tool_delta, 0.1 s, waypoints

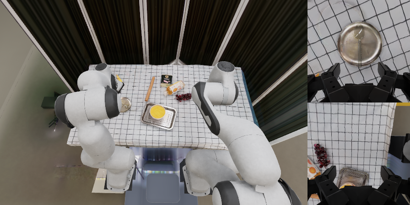R 293 847 439, 1 100 0, -2 0 -100, 85. L -282 1051 606, 6 100 -2, -42 1 -91, 72. Camera 1162, 0 88 47, 100 0 0

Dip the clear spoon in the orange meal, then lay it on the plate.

L501501480499499499513
